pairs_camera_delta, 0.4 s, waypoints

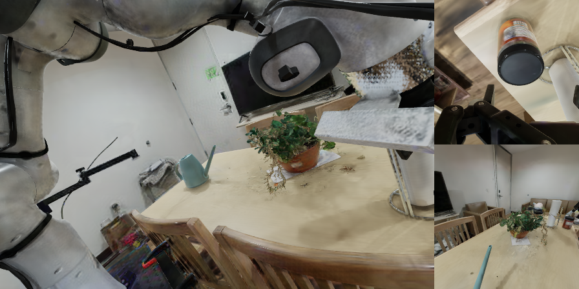R 337 26 312, 69 66 30, -30 -12 95, 84. Camera 426, -40 -89 -22

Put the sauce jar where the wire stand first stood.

position x=+18 y=+16 z=+1 rotation rx=-1.2 ry=+1.1 rz=+3.9
